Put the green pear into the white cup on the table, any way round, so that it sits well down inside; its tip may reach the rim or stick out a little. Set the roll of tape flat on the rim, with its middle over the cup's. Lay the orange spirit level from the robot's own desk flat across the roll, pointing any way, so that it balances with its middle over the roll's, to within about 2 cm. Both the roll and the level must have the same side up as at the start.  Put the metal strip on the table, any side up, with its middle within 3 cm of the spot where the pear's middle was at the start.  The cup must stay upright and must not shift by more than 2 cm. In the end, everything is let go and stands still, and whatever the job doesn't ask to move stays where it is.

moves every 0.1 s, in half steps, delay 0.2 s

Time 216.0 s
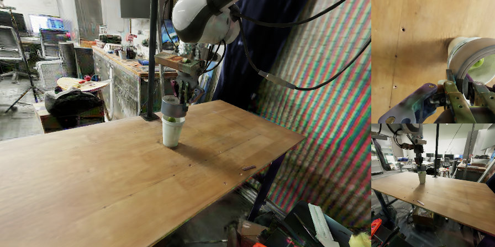C527 R504563401497600500422497563011e577460310

R498502505
R497502504
R496502505
R496502505
R497502504
R497502504
R497502504
R497510506
R497516506
R497522506
R497524506
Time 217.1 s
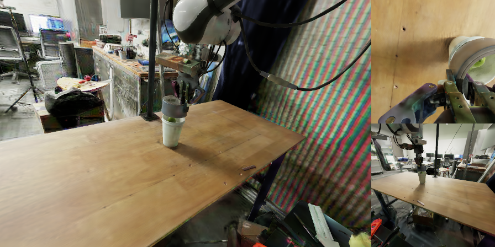C527 R505563401497600500422497563011e577460310

R498520505
R497516504
R499512503
R498508501
R500506500
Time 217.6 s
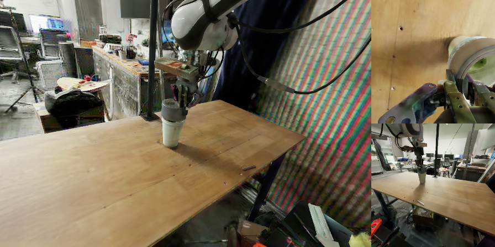C527 R504567402497600501423498563011e575461311

hold
hold
hold
R500502500498500501530
R500504500498500501530
R500502500498500501528
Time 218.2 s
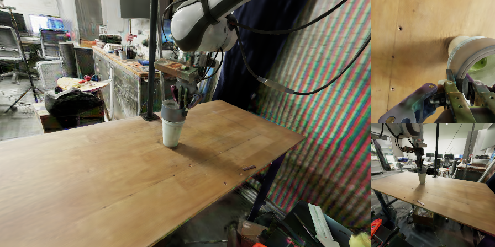C527 R504568403497600501423498563012e575461312

R499502498498500501519
R499502498498500501510
hold
hold
hold
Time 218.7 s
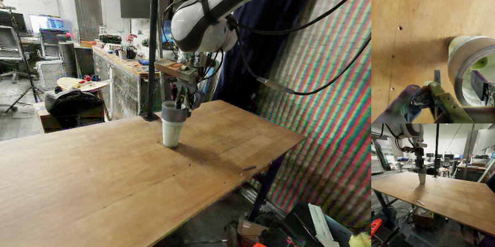C527 R504568403497600500423498563041e575461312

hold
hold
hold
hold
R504486495
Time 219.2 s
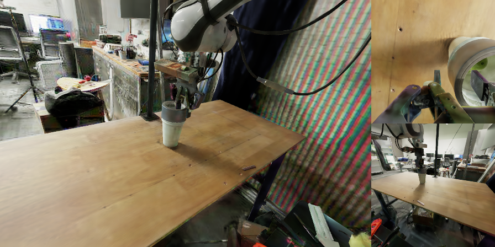C527 R504568402497600500423498563041e575461312

R510474490
R512440489500500500486
R516406487499500498486
R545398478499504498489
R574402470499508498500
R612446459500516496500
R637490448500520496500
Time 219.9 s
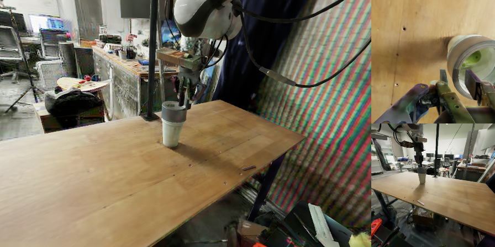C527 R506558402496600500423497564027e578459308

R655538438500524496500
R659568434502528495500
R659586432504528495500
R655594429504528495500
R652598428505528497500
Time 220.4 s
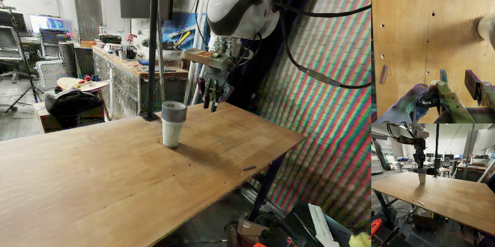C527 R529560396497600498431500573027e589455299

R648598428505528497500
R635594435505526497500
R622588440505524497500
R596574451505520497500
R576564460505516497500
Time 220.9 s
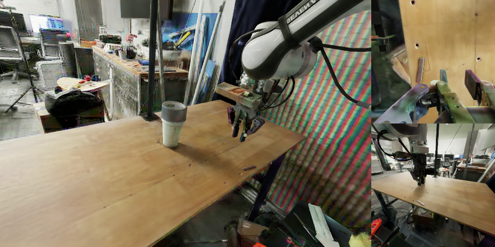C527 R556580386499600497444502583027e597454293

R550548471506512499500
R534540482506508499500
R519528490505506497500
R513522495504504498500
R509514500
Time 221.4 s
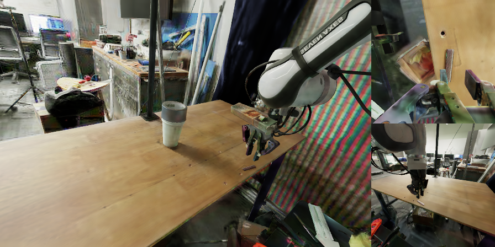C527 R568592380498600498451501587027e598454293

R508508502
R507504501
R505502502
R505500502
R504500500
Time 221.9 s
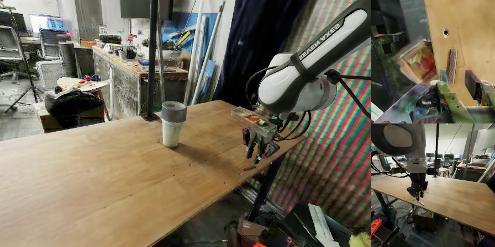C527 R568594380499600499452501587027e598454294

R504500500
R504500500
hold
hold
hold
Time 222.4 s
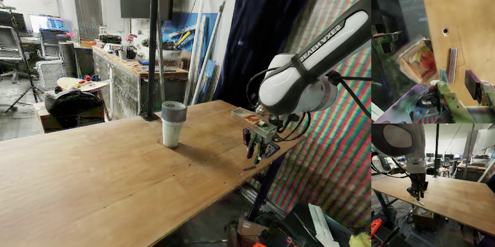C527 R569595380499600500452500588027e598454294

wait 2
R497510499
R496522500
R494534501500498500500
R492544502
R492542502
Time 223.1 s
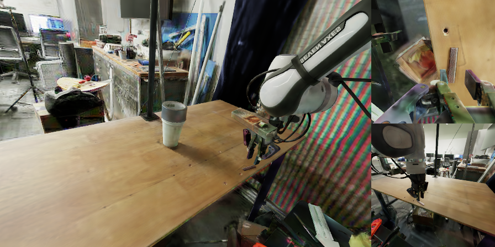C527 R569596380499600500452499588027e598454295

R490538503
R489530501
R488524502
R487518500
R487516500
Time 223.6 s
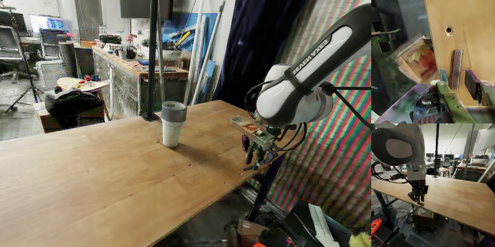C527 R570601380500600501452499588027e595455300

R487512500
R485510501
R485508501
R485506501
R485506501
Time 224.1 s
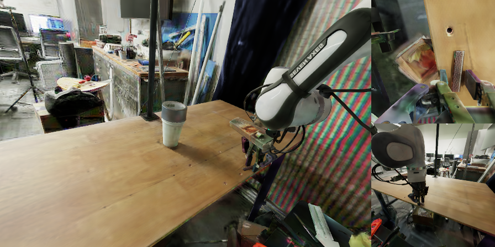C527 R570603380500600501453500588027e594455301

R487506500
R488506502
R493504504
R495504503
R497504504
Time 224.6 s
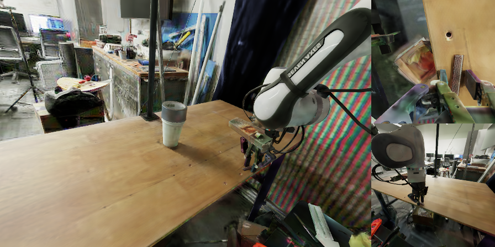C527 R569603380499600500452499588027e593455301

R499504503
R499504503
R499504503
R499504503
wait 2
R502504499
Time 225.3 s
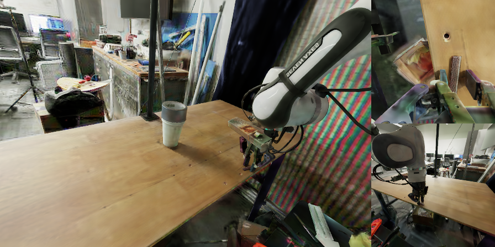C527 R568603380499600500452499588027e593455302

R501504497
R503504496
R503500496
R503496496
R503496496
R503496496
R503496496
R503496496
R503496496499500498474
R503498496499500498474
R501498497499500498477
R502498499499500498487
